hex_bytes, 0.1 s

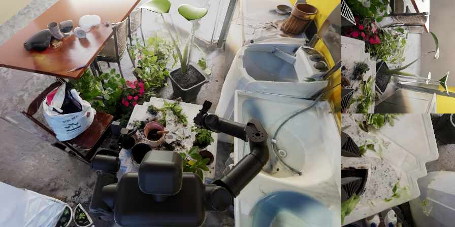R 242 1119 679, 18 92 36, 89 0 -45, 33. L -236 998 628, 17 29 94, 98 0 -17, 94. Camera 1257, 2 82 57, 100 -3 0

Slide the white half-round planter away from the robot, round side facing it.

7DF7F9849800800800A51800800800800800800000
